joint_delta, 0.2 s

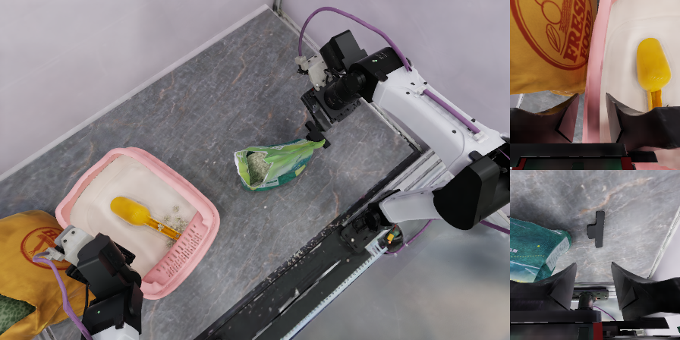R joints -10 85 71 -60 -2 -9, 282 -346 143, 28 0 -96, 0 -100 0, 61. L joints -15 81 46 -14 -34 -17, 345 303 108, 67 40 -63, 35 -91 -21, 43. Camera 147 -2 801, 21 -16 -96, -62 -78 0

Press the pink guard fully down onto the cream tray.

R500500500500500500501 L482479595391484489512
